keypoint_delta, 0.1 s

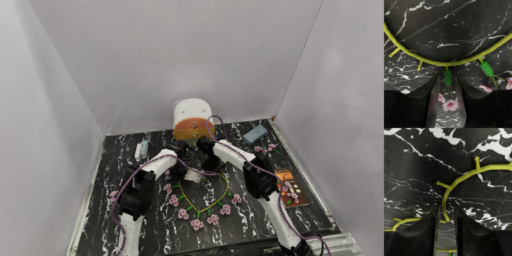R 72 872 497, 13 99 8, 61 -1 -79, 22. L -96 863 488, 17 98 5, -38 11 -92, 22. Camera 892, -2 72 70, 100 3 0

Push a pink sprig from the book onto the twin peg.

R506460496480496520490504511 L498457493510502516507492528
